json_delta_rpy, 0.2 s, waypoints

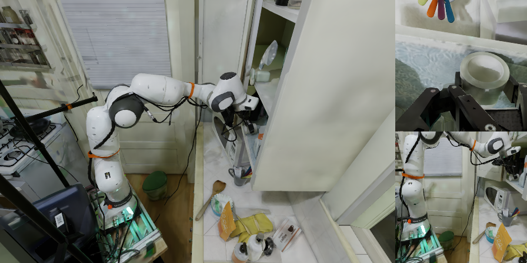R 691 -218 395, 40 -21 -89, 47 88 0, 54. Camera -10 -688 1025, 46 62 -63, 80 -60 0

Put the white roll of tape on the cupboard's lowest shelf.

{"arm": {"position": {"x": 11.5, "y": -10.7, "z": -0.6}, "rotation": {"roll": -0.9, "pitch": -0.9, "yaw": -0.2}, "grip": 0.15}}
